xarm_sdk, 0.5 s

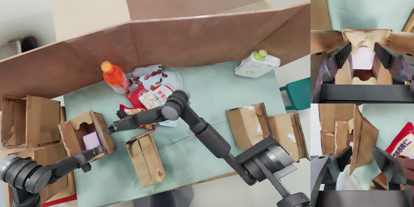R 559 93 191, 5 72 -69, 26 -68 -69, 49. L 473 204 146, 1 0 -100, -14 99 0, 55. Camera 526 -94 868, 11 -4 -99, -27 -96 0
right.set_servo_cartesian([558.6, 92.8, 190.9, -135.3, -12.4, 8.5])
right.set_gripper_position(558)
left.set_servo_cartesian([472.6, 204.4, 146.2, 179.9, 0.5, -172.2])
left.set_gripper_position(630)

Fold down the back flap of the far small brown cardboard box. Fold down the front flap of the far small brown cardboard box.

right.set_servo_cartesian([560.0, 89.6, 190.2, -135.3, -12.3, 8.3])
right.set_gripper_position(557)
left.set_servo_cartesian([475.2, 206.1, 168.9, 180.3, 0.1, -183.3])
left.set_gripper_position(624)
